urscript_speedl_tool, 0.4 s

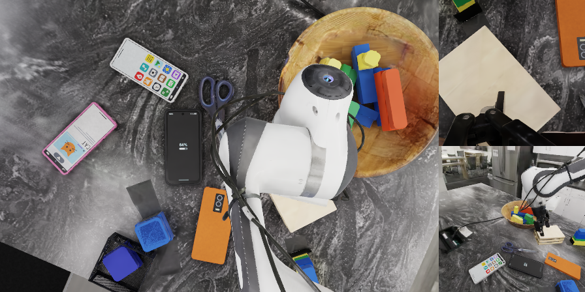R 108 871 -73, -10 88 -46, -97 1 24, 88. Camera 972, 0 100 -1, 100 0 0

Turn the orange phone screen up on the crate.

speedl(in_tool([0.067, 0.069, 0.073, 0.04, 0.25, -0.07]), a=5)
rq_move(0)
